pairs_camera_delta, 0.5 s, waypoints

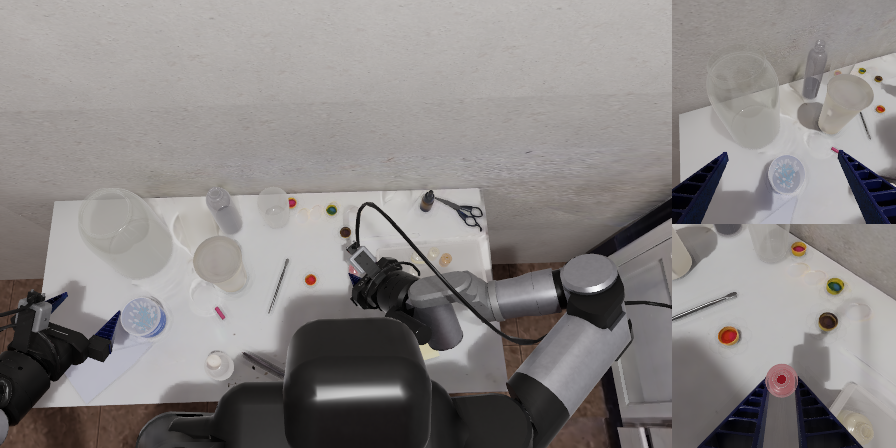R 43 102 1226, -51 -22 83, 68 -69 23, 24. L -431 143 982, 27 -56 78, 95 29 -13, 103. Camera 1254, 0 -33 -94

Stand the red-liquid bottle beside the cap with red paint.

R: position x=-55 y=+5 z=+25 rotation rx=+0.1 ry=-0.3 rz=+0.1 grip=-11
